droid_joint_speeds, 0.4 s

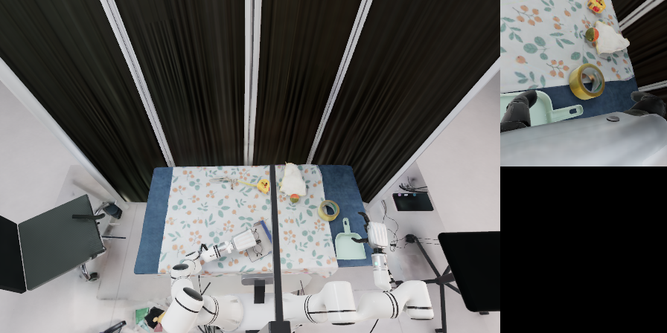R joints 1 -67 5 -82 -85 88 15, 348 -443 197, 58 52 -63, 80 -22 56, 106, tips -5 66 143, -9 160 139, -19 85 83, -35 87 75, -51 85 66. L joints -36 -127 -33 -18 -19 -79 175, 333 11 12, 12 -49 -86, 19 -84 51, 11, tips -1 98 112, 16 112 139, 24 79 93, 38 81 81, 52 81 67. Camera -86 48 1362, 54 -1 -84, -1 -100 1

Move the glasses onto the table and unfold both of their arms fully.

[0.00, 0.00, 0.00, 0.00, 0.00, 0.00, 0.00, 0.00, 0.000, 0.000, 0.000, 0.000, 0.000, 0.000, 0.000, 0.000, 0.000, 0.000, 0.000, 0.000, 0.000, 0.000, 0.000, 0.02, 0.02, 0.00, -0.07, 0.00, 0.04, 0.02, 1.00, -0.002, 0.003, -0.008, 0.000, -0.007, -0.004, 0.000, 0.000, 0.000, 0.000, 0.000, 0.000, 0.000, 0.000, 0.000]
